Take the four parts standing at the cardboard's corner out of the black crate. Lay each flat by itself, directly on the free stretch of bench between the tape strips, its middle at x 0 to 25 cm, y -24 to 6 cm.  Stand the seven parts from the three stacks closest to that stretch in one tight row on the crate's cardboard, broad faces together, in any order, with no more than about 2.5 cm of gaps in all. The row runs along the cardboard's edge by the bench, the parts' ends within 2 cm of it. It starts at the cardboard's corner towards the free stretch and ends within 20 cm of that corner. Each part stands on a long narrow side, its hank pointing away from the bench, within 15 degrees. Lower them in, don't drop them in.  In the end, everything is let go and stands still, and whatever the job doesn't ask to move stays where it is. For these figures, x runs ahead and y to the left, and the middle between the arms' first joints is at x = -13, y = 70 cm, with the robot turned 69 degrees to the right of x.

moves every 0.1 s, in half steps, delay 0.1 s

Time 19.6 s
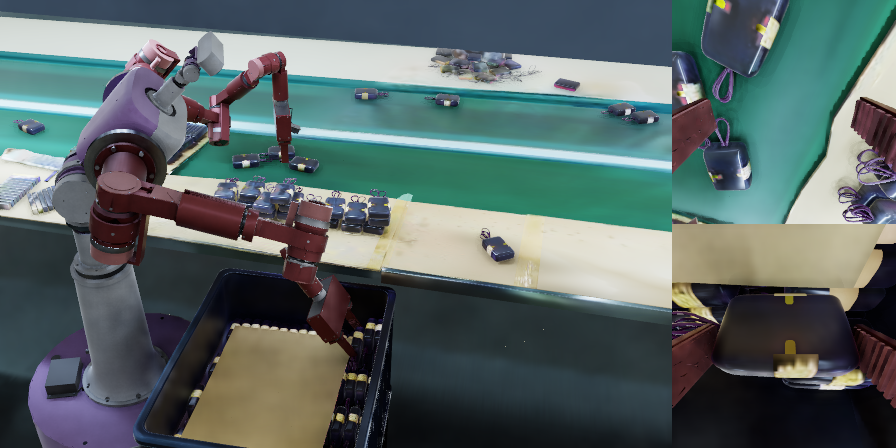C534 R518831601556582488520501598087e489715538 L462777754500600499514499401092e407759796

R500500500500500500460
R500500500500500500460
hold
R502486500
R504472503
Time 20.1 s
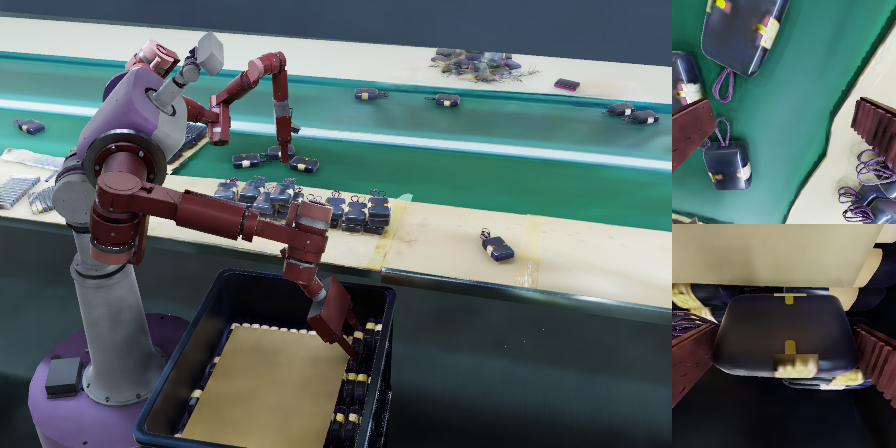C534 R518831601556582488520501598087e489714537 L462777754500600499514499401092e407759796

R504432501
R502396500
R504378501502502498490
R504374501505504497490
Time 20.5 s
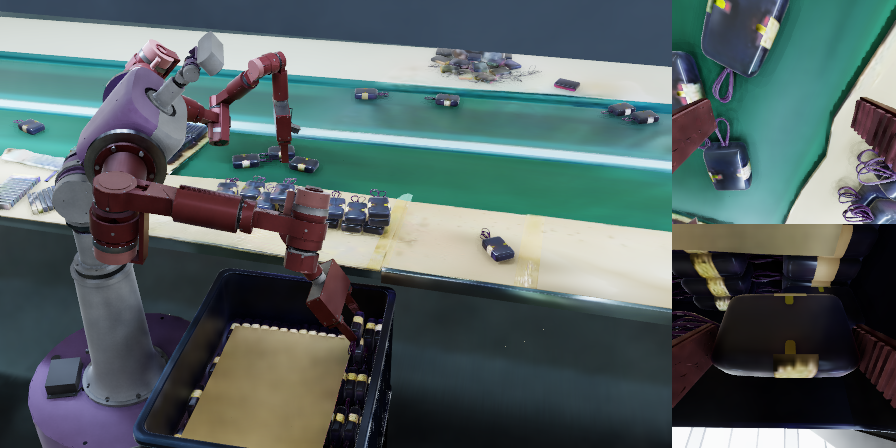C534 R518815602555582488519501598087e489704535 L462777754500600499514499401092e407759796

R508372501513516494490e492414474
R514372504524526491490e488420474
R534376517537540485490
R553382526549552483490
